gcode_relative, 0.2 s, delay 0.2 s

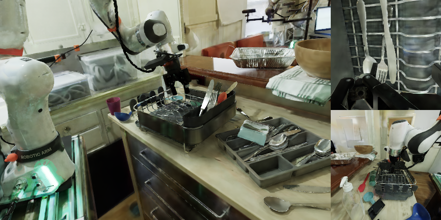R 546 114 150, 11 -28 -95, -30 91 -30, 76. Camera 182 -657 484, 31 85 -43, 92 -39 -10

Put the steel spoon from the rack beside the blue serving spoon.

G91 G1 X1.2 Y-12.7 Z-2.8 A-0.4 B-0.1 C1.2 S76.2
